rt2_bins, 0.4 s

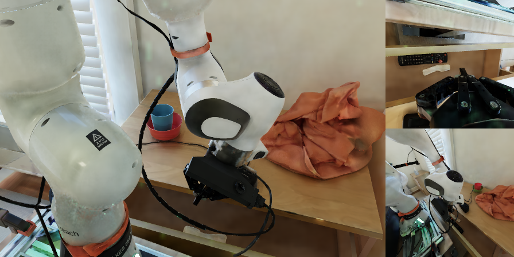R 214 -112 50, -11 34 -93, -5 94 35, 0. Camera -248 -289 630, 74 31 -60, 38 -93 0

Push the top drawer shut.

0 104 121 111 134 128 127 255
